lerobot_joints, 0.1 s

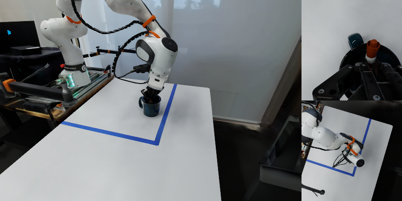R joints -16 34 2 -109 11 120 18, 516 -85 83, -32 26 -91, 63 77 0, 17. Camera 727 -770 517, -24 81 -53, 96 28 0
{"j1.pos": -15.6, "j2.pos": 33.8, "j3.pos": 2.3, "j4.pos": -109.1, "j5.pos": 10.9, "j6.pos": 120.4, "j7.pos": 18.3, "grip.pos": 19}

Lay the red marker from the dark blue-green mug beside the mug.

{"j1.pos": -15.4, "j2.pos": 22.5, "j3.pos": 1.6, "j4.pos": -117.0, "j5.pos": 9.3, "j6.pos": 119.6, "j7.pos": 18.9, "grip.pos": 0}
